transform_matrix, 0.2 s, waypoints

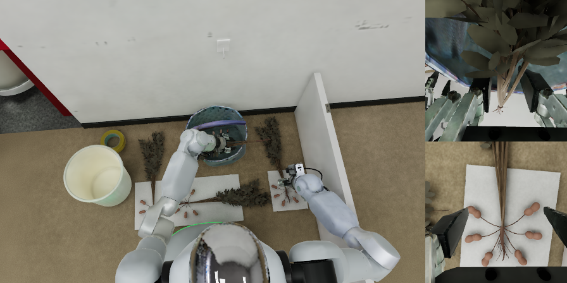R 398 -356 97, 34 3 -94, 8 -100 0, 83. L 552 -107 230, 18 -62 -76, 98 4 20, 31. Camera 22 17 1636, 37 -2 -93, -9 -100 -2
right matrix: 0.937 0.078 0.340 0.398 0.072 -0.997 0.030 -0.356 0.342 -0.004 -0.940 0.097; gripper: 0.083
left matrix: 0.093 0.979 0.183 0.552 0.784 0.041 -0.620 -0.107 -0.614 0.201 -0.763 0.230; gripper: 0.031

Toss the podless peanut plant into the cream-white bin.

right matrix: 0.937 0.078 0.340 0.398 0.072 -0.997 0.030 -0.356 0.341 -0.004 -0.940 0.097
left matrix: 0.093 0.978 0.186 0.553 0.783 0.043 -0.620 -0.105 -0.614 0.203 -0.762 0.231; gripper: 0.000
